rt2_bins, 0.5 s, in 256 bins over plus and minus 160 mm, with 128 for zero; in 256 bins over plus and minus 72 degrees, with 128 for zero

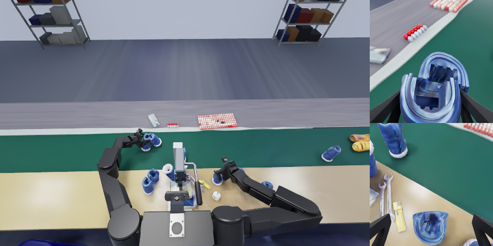R 362 -271 202, 64 35 -68, 50 -86 3, 95. L 657 251 133, 53 -69 -49, -80 -60 -1, 66. Camera -115 -26 1227, 64 -2 -77, -3 -100 0

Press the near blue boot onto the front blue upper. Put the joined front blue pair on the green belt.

0 128 128 128 128 128 128 10 128 128 127 128 128 128 25
